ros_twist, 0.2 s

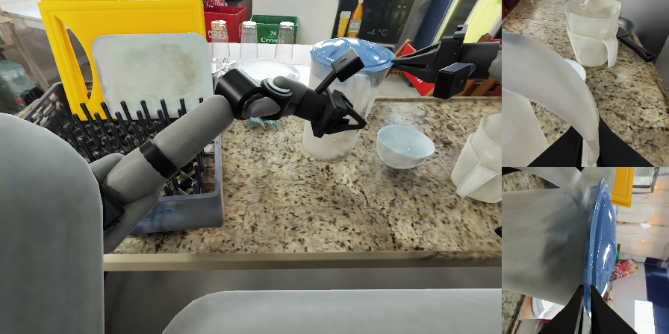R 536 -227 254, 58 78 -25, 14 21 97, 6. L 468 -159 165, -4 -94 -34, -100 4 -1, 9. Base. Camera 63 60 447, 71 -1 -71, -1 -100 1

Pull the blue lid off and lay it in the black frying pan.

right_twist: {linear: {x: -0.002, y: -0.001, z: 0.029}, angular: {x: -0.01, y: 0.05, z: 0.00}}
right_gripper: {position: 0.000}
left_twist: {linear: {x: -0.005, y: -0.002, z: 0.001}, angular: {x: -0.01, y: 0.02, z: -0.02}}
left_gripper: {position: 0.000}
cmd_vel: {linear: {x: 0.000, y: 0.000}, angular: {z: 0.00}}
